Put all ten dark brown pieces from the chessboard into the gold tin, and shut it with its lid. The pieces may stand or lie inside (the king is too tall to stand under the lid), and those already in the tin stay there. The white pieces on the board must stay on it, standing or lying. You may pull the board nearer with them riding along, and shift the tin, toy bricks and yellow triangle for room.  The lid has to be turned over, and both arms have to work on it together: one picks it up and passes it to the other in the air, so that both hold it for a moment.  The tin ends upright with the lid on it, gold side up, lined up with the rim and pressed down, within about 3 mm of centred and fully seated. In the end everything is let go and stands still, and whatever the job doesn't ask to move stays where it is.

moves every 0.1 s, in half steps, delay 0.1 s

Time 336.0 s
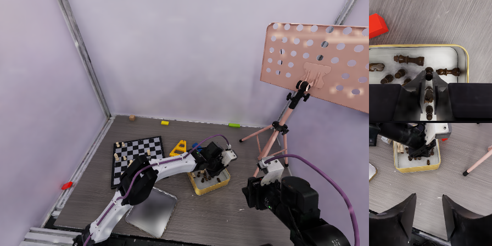C545 R562638313479552583597500525045 L551692357564573523534500406012

L499498504
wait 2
L499498502500500500514
L499498502500500500509
L500498500500500500508
hold
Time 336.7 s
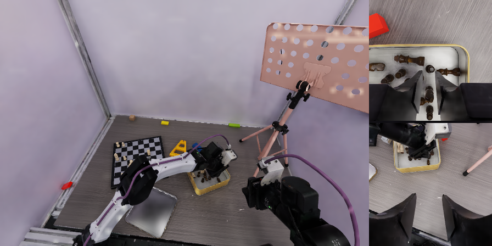C545 R562638313479552583597500525045 L551692357564573523534500406021

hold
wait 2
L500480500
L500462500
L494424500
L488388498500498500500
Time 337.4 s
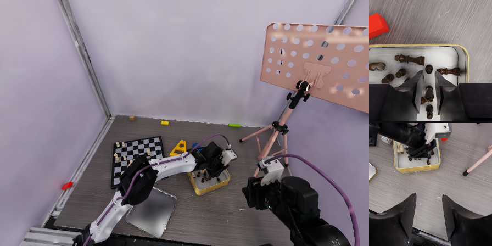C545 R562638313479552583597500525045 L550691357564573523534500406020

L460394487497490503509
L430406476493484506509
L409422469492480510507
L398440465490478509500
L394458470490476509500
